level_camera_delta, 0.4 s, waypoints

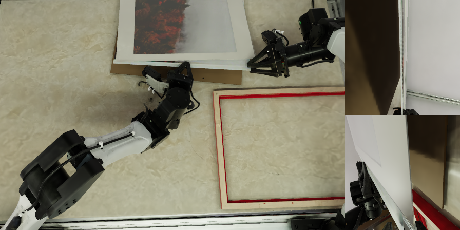R 229 690 321, -90 43 -10, 44 86 -25, 24. L 37 692 323, 26 23 94, 3 -97 23, 1. Camera 758, 0 97 25, 100 0 0

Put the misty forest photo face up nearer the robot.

R551491483501500500501 L500500500500500500499
